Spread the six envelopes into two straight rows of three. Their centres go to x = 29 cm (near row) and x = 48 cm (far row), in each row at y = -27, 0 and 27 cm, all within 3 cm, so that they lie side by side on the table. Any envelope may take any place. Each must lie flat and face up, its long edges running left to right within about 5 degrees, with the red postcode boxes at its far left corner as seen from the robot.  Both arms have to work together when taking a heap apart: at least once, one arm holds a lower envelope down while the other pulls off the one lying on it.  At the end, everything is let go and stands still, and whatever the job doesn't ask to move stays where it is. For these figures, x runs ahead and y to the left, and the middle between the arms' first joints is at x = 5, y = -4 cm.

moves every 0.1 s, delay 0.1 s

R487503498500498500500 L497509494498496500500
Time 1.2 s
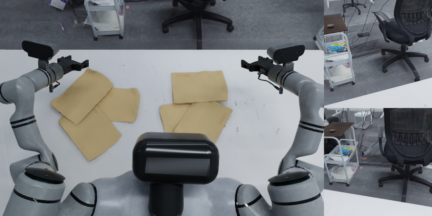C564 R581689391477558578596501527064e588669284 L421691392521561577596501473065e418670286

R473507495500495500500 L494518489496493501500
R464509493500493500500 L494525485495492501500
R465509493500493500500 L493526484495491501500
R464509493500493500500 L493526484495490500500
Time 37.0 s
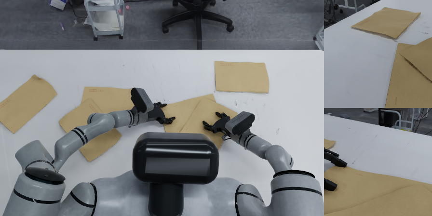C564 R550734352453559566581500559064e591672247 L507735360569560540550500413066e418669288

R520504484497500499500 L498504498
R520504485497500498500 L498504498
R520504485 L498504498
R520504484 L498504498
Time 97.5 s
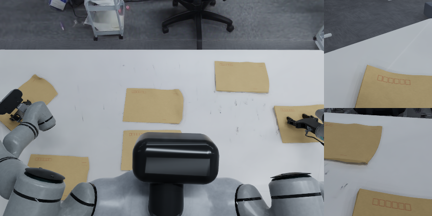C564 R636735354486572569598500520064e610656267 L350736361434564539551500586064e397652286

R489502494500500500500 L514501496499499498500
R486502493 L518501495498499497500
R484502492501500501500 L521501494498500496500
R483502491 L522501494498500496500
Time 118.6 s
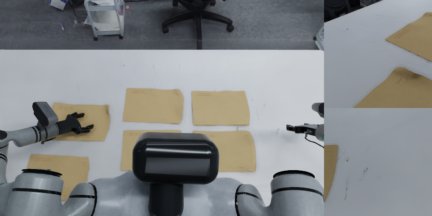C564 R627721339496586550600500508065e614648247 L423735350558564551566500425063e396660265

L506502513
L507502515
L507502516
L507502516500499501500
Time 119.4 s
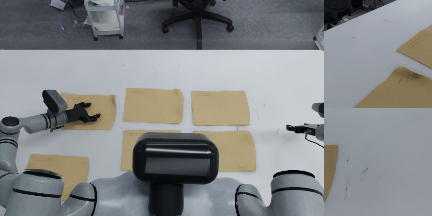C564 R627721339496586550600500508065e614648247 L429735363557564552567500426063e399661275

L507502516
L508502516
L505502510
L502502503
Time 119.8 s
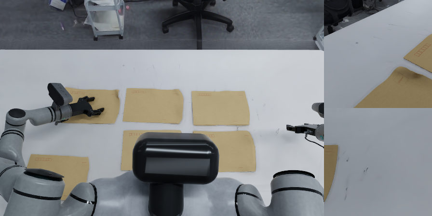C564 R627721339496586550600500508065e614648247 L432735369557564552567500426063e401661280

L499497499
L499491499
L499480500
L498472501e492496489
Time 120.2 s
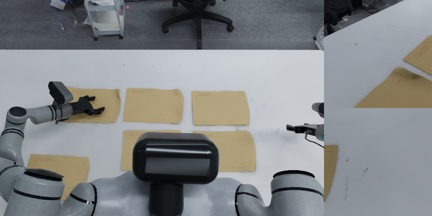C564 R627721339496586550600500508065e614648247 L432733368557564551567499426063e400660280

L497482501e496499493
L498495500
hold
hold
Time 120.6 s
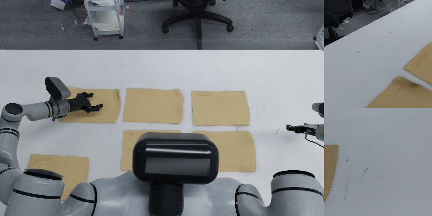C564 R627721339496586550600500508065e614648247 L432728369557564551567500426063e398659277

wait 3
L496499487
L492499474
L487501466500499499500
L487500465
L488500465
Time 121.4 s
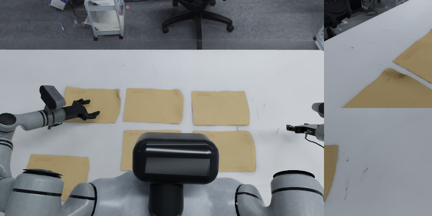C564 R627721339496586550600500508065e614648247 L429727357557563552567500426063e396660266

L488500465501500499500
L487500465e504503471
L488501464e506503472
L490501464500500499500
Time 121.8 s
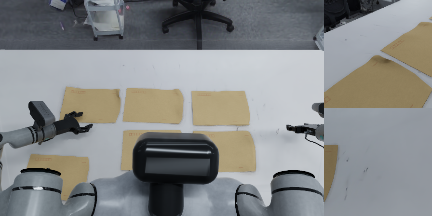C564 R627721339496586550600500508065e614648247 L424727343558562552567501425063e396659254

L490501464
L489500466501499498500
L489500465
L488500465
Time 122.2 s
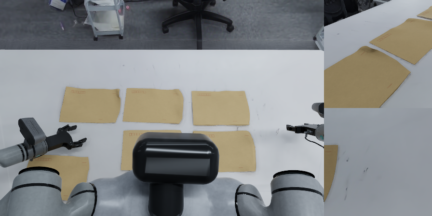C564 R627721339496586550600500508065e614648247 L419728329559561553566500425063e398659244

L489500465
L488500465500500499500
L488500464e508500485
L488499466501499499500e508500487
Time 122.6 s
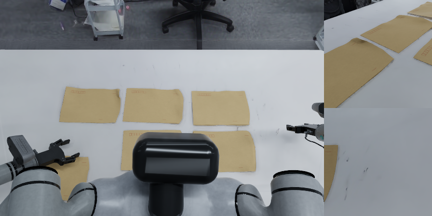C564 R627721339496586550600500508065e614648247 L415727316560560553566500425063e399657238

L492504466
L492506470
L492505476
L494503482501500499500
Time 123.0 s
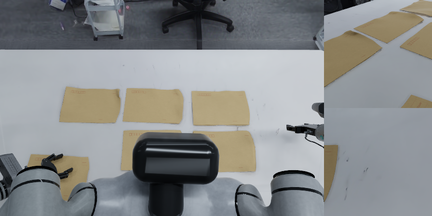C564 R627721339496586550600500508065e614648247 L412729303560560553566500425063e401656233

L495502487
L497505495
L499508501
L500506502
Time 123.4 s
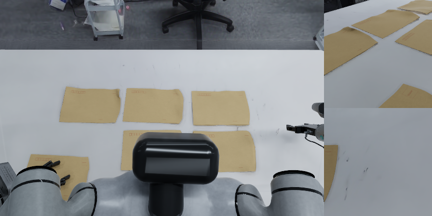C564 R627721339496586550600500508065e614648247 L410731299560559554566500425063e401657234

L501506501
L501507501
L502507501
L501506501
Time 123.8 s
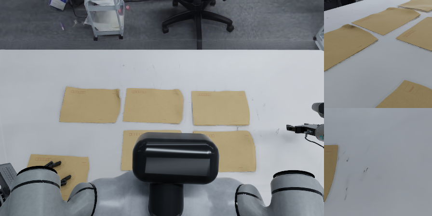C564 R627721339496586550600500508065e614648247 L410734299560559554566500425063e401658236

L500506501
L501505500
L502503501
L501503500
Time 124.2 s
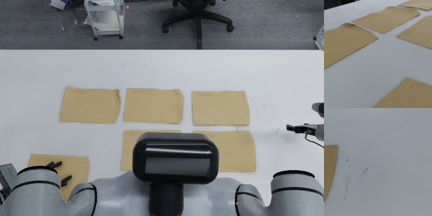C564 R627721339496586550600500508065e614648247 L410735299561558554566500425063e400658238

L500503500
L500503499
L500503499
L500503499
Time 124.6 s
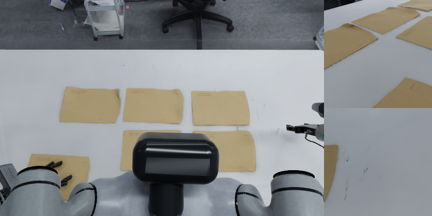C564 R627721339496586550600500508065e614648247 L410735299561558554566500425063e401659238

L500503499
L500503499
L500503499
L500503499
L500503499
L500503499
L500503499
L500503499
L501502502
L503501504
L505502506
L507502508499499500500
L510502512
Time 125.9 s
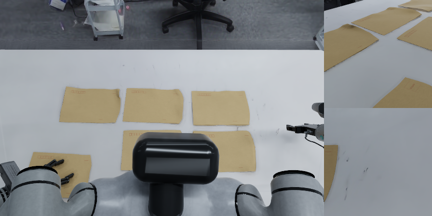C564 R627721339496586550600500508065e614648247 L412735301561558554566500425063e401659237

L511502513500499500500
L511502513
L511502513499498500500
L512502514
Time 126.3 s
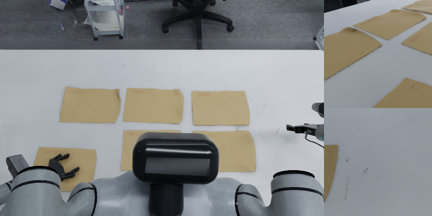C564 R627721339496586550600500508065e614648247 L416735307560558555568500426063e404661236

L512502513
L511502514
L511502514500499501500
L512502514e510508500
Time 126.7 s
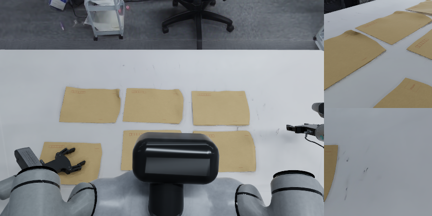C564 R627721339496586550600500508065e614648247 L421735314559559556569500427063e406663236

L512502513
L512502514500499500500
L511502515
L512502514
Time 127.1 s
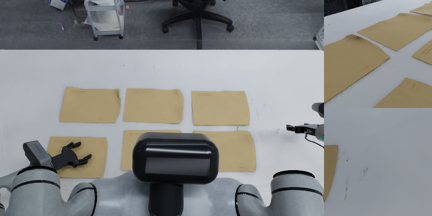C564 R627721339496586550600500508065e614648247 L425735319558558557570500428063e408665236

L512502514
L512502514
L511502514
L507502508
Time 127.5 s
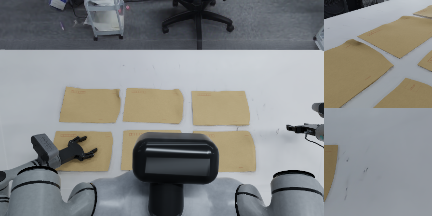C564 R627721339496586550600500508065e614648247 L431735326558558557570500429063e409667238

L503502502
L500496499
L500491499
L499481499
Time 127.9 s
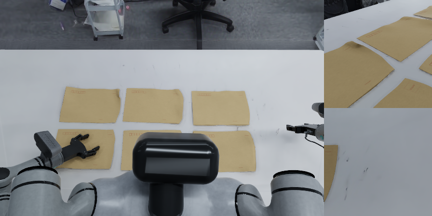C564 R627721339496586550600500508065e614648247 L432734326558559557570500428063e409666238

L499474499
L498483499
L498495499
hold
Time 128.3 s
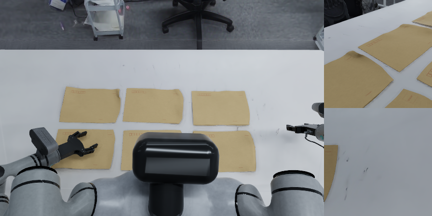C564 R627721339496586550600500508065e614648247 L432727326558559556570500428063e408664235

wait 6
L490499506498496501500
L480498513497493503500
L471496518497491505500
L469495518496490505500
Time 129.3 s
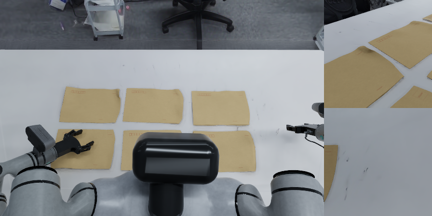C564 R627721339496586550600500508065e614648247 L425727330551563559576499435063e406663236

L472496515496491504500
L471496514496491504500
L468496513495490505500
L472496512496492505500
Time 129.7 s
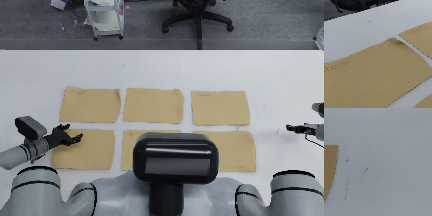C564 R627721339496586550600500508065e614648247 L414726335540569561584498446063e402661238

L472496510496491504500
L467496510494489503500
L473496508496492503500
L472495507496492504500e493496509
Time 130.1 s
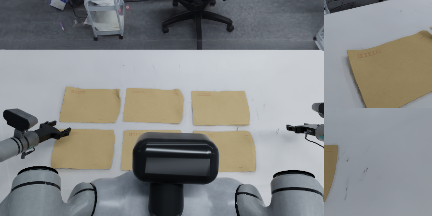C564 R627721339496586550600500508065e614648247 L401724340527575560591499459063e398657241

L468496505493489503500e491495511
L476496506495492503500
L479497503496493503500
L478497501495492502500
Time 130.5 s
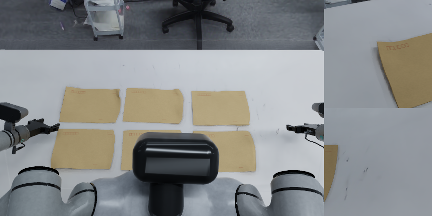C564 R627721339496586550600500508065e614648247 L390723341517580557596499473063e395655245

L479496501495493502500
L487497501497495501500
L489498500498496501500
L489499499497496501500
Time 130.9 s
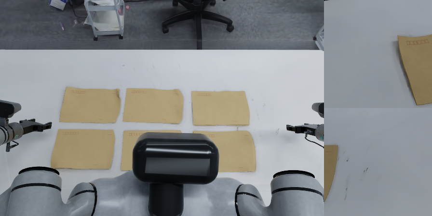C564 R627721339496586550600500508065e614648247 L384722341511584554598499481063e392653247

L489498500497496501500
L492498500498497501500
L493499500498497501500
L493499500498497500500
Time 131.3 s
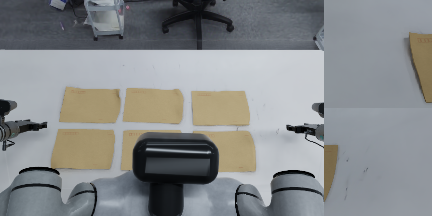C564 R627721339496586550600500508065e614648247 L379721340507586551599500487063e391651248

L493499500498497500500
L494499500498497500500
L497499501
hold
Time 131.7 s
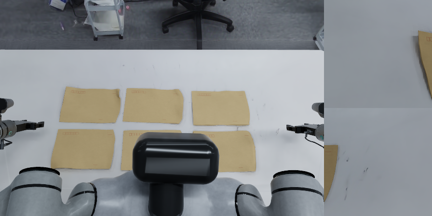C564 R627721339496586550600500508065e614648247 L377721341505587550600500491063e390650249

hold
hold
hold
hold
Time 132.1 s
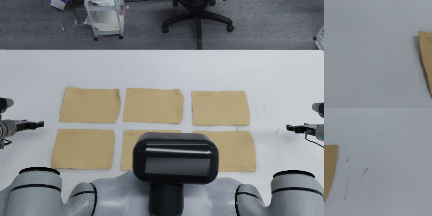C564 R627721339496586550600500508065e614648247 L377721341505587550600500491063e390650250

hold
hold
hold
hold
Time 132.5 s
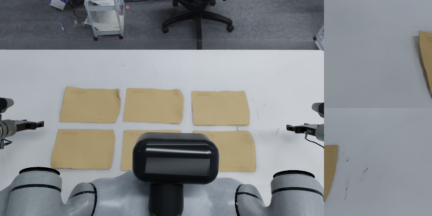C564 R627721339496586550600500508065e614648247 L377721341505587550600500491063e390650250

hold
hold
hold
hold
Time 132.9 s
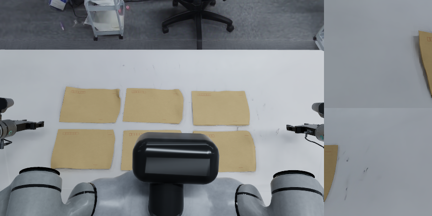C564 R627721339496586550600500508065e614648247 L377721341505587550600500491063e390650250

done
